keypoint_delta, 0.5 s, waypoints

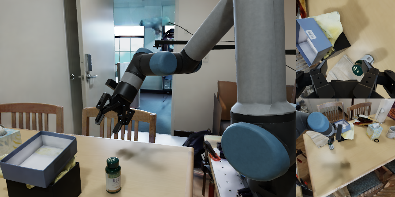R -135 245 644, -43 80 -41, 62 60 50, 70. Camera 443, 0 22 97, 100 -1 0

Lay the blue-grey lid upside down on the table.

R491579551502345444409401398
